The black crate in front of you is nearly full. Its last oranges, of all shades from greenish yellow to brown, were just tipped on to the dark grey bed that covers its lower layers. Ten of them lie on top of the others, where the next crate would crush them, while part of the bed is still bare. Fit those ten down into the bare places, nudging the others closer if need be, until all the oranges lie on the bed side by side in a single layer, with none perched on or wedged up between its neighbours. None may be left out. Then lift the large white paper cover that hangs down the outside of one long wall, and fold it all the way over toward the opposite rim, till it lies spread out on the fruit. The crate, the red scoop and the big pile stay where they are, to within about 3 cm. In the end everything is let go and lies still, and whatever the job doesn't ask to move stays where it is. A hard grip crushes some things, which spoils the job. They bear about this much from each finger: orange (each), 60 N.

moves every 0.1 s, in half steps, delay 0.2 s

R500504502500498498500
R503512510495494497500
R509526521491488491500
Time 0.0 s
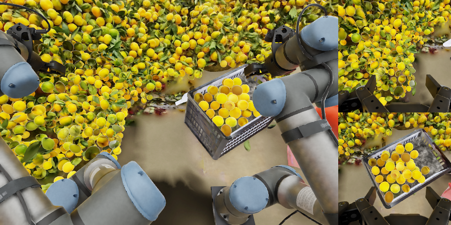C555 R582632382500588548600499503088 L393633382502588547600498501087

R515540532486484488500
R520552540484478484500
R526564545481474482500
R533576548477468483500
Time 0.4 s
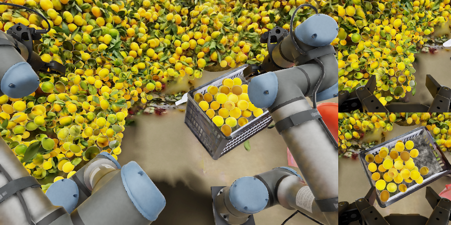C555 R584638386501591542599493512088 L393633382502588547600498501087

R541586547475466483500
R547596546474462485500
R552602541472462490500
R556606537473462494500
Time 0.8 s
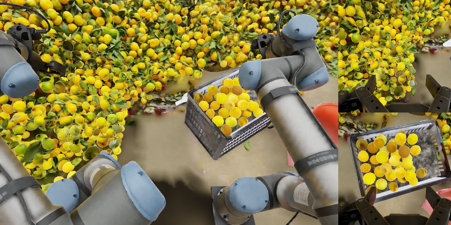C555 R589650393504595531595486530088 L393633382502588547600498501087

R557604530473464496500
R554600523477464497500
R551594517478468501500
R548586510482472502500
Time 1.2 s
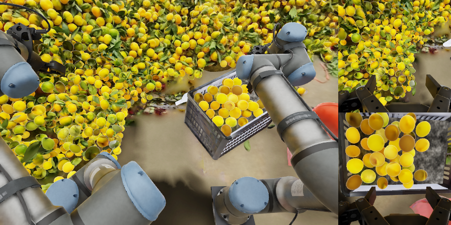C555 R601671401504599513582490556088 L393633382502588547600498501087

R541574506484478504500
R531554504490482503500
R518534501492490503500
R508514501
